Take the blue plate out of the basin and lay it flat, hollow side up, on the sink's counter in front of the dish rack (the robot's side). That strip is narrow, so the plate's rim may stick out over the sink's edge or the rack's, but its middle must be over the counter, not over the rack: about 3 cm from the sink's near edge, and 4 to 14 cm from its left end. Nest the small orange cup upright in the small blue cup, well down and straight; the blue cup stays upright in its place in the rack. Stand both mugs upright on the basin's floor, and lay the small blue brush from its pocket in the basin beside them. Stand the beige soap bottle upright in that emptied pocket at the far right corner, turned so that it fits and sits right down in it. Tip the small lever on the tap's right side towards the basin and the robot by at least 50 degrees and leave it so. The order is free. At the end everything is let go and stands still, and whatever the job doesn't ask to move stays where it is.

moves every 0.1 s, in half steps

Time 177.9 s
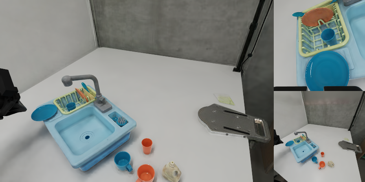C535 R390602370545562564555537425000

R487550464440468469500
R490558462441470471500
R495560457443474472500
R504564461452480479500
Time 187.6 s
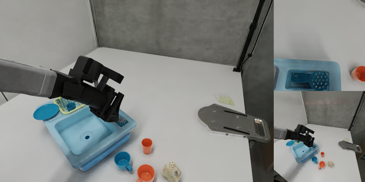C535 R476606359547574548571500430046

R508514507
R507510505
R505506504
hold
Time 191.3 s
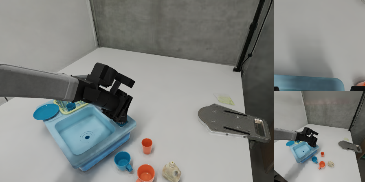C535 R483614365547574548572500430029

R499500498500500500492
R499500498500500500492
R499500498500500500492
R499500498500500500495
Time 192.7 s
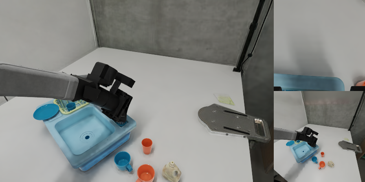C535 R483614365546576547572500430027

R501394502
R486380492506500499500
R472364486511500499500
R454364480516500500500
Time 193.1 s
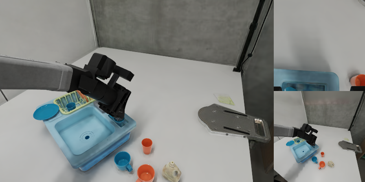C535 R481604362545577546572500430027

R438384470516500505500
R421438477517500509500
R415484488516500512500
R422504504517500511500
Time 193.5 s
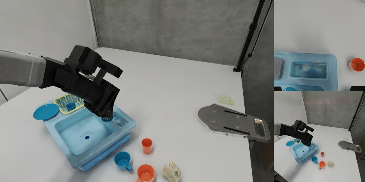C535 R471599353541578547571504430027

R425510521521500509500
R433500532528502505500
R436490538533504502500
R458468544533504498500
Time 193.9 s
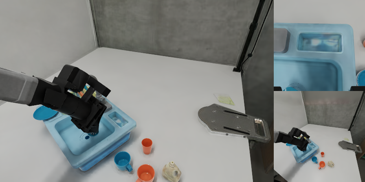C535 R458611350535582546571509430027

R461470549535504497500
R460476552536504498500
R466474546533504498500
R471482546529502498500
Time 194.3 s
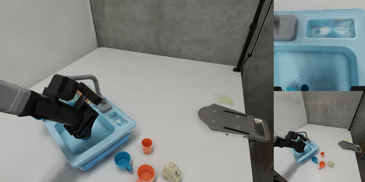C535 R451616351534580550570514430027

R481482552526502497500
R489490554526502497500
R488506548521502497500
R489512538515502498500
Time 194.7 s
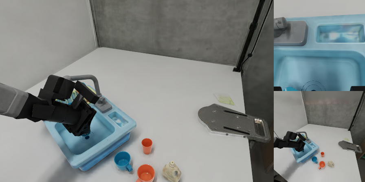C535 R450616355535575556571518432027

R486526528510502501500
R487526526507504501500
R487524526509504500500
R490514524509504500500
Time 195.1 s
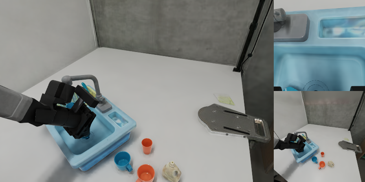C535 R448620356534576556571519432027

R492512523509504500500
R495510524509504500500
R495514524508504498500
R492514523508502498500
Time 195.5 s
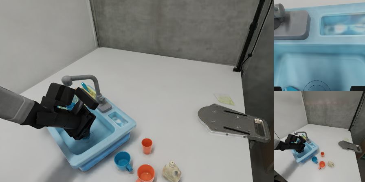C535 R447623357534575556571519432027

R492510523508502498500
R494508522508504498500
R495506519506504499500
R495504516506504499500
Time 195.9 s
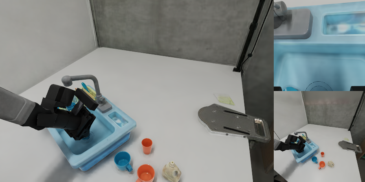C535 R447624358534575558571520433027

R496504514506504499515
R496504514504504500515
R496504514504504500513
R496504514
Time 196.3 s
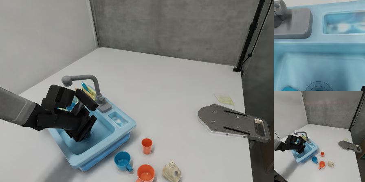C535 R447624358533575558571520432041

R498502513
R501496511
R505492509
R507492505
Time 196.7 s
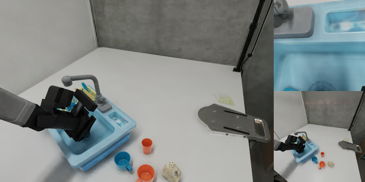C535 R446625359534574558570521432041

R506494503
R504496503
R504496503
R502496503
R502496503
R502496503
R502496503
R502496503
R502496503
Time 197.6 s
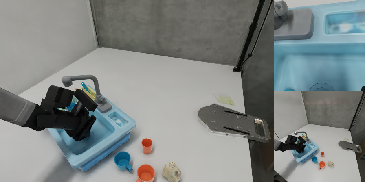C535 R446625360535573558570521432041

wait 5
R502492495
R505484493
R507474492
R506464490
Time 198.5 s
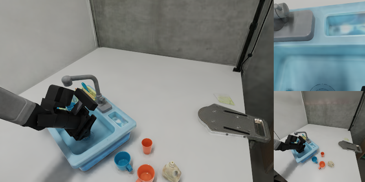C535 R446624360535573558570521432041

R509448488
R513432486
R517416493506502503530
R519408497511506508530
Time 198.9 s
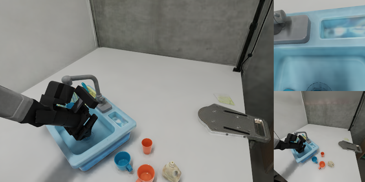C535 R448619358536574557568521430061

R516424505514512517520
R508440510518518529500
R500454516521522538500
R494458515523524542500
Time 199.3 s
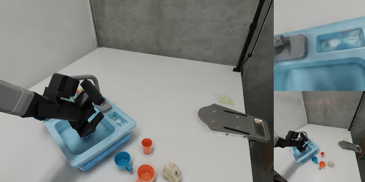C535 R452613360535573559558533426071

R492460518524526544500
R493462520525526545500
R494462522525526545500
R496464521525526545500
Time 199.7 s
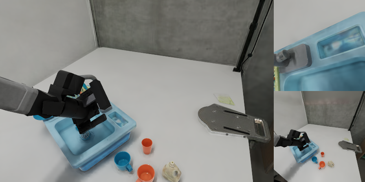C535 R453609364531571563540550423071

R495470519523528546500
R494474517524528548500
R494478517524526548500
R495480519524526548500
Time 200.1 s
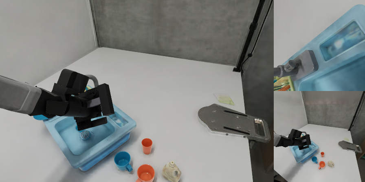C535 R454606366528570566518564425071

R499478523525526545500
R501478527525528545500
R502478529527528545500
R502478529529528544500
